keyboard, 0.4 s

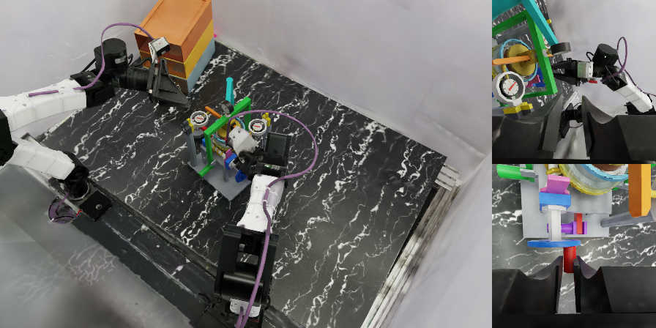R 28 969 581, -37 69 63, 68 -26 68, 15. L -150 807 690, 99 11 -7, 7 -92 -39, 26. Camera 1105, 1 85 53, 100 -1 0

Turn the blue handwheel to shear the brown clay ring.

R> d4 f12 w5 x7
